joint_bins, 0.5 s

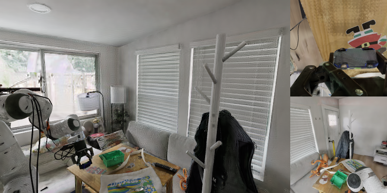R joints -14 -16 56 -140 -13 114 133, 343 193 37, 7 -49 -87, 100 8 4, 68. Camera -49 -738 623, 70 71 -13, 71 -70 2

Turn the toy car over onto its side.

135 177 137 143 81 96 172 80
